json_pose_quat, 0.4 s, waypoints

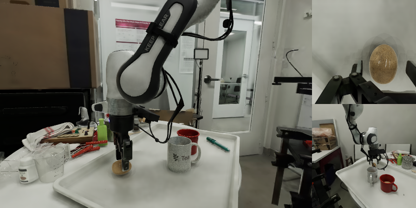R 656 89 39, 0 0 -100, -78 63 0, 70. Camera 349 492 326, 42 -89 -18, -90 -43 1
{"arm": {"position": [0.656, 0.089, 0.039], "rotation": [0.001, -0.432, 0.902, 0.000], "gripper": 0.070}}

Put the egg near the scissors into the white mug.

{"arm": {"position": [0.655, 0.089, 0.042], "rotation": [0.001, -0.431, 0.902, 0.001], "gripper": 0.069}}
